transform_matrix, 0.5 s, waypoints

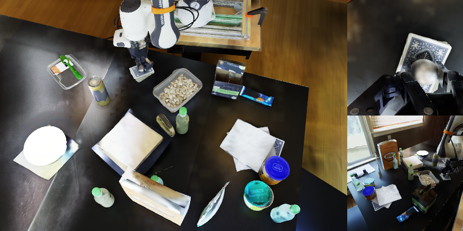R 269 -205 31, -1 0 -100, 64 77 0, 39. Camera 970 6 1001, -44 -5 -89, -10 99 0
matrix: -0.768 0.640 -0.007 0.269 0.640 0.768 0.004 -0.205 0.007 -0.001 -1.000 0.031; gripper: 0.039

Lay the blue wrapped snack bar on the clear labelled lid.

matrix: -0.777 0.629 -0.004 0.269 0.629 0.777 0.002 -0.207 0.005 -0.001 -1.000 0.035; gripper: 0.058
